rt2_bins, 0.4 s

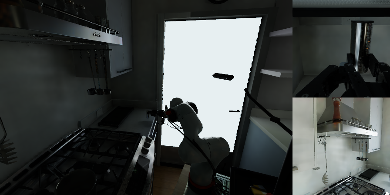R 636 -557 93, 95 32 -1, -32 95 1, 31. Camera -59 660 694, 49 -82 -30, -86 -51 0

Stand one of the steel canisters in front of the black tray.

0 128 128 115 128 128 128 255
